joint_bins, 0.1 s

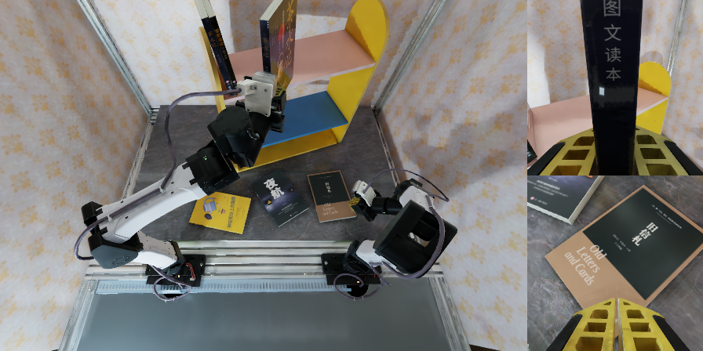R joints -41 78 38 -56 -41 -99, 202 -332 65, 36 55 -75, 83 -55 -1, 0. L joints -57 85 92 3 -38 2, 306 -25 502, 92 -37 13, -38 -92 7, 15. Camera -112 1 854, 48 0 -87, -1 -100 0

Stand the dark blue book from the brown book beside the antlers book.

128 128 128 128 128 128 0 129 131 131 128 121 128 0
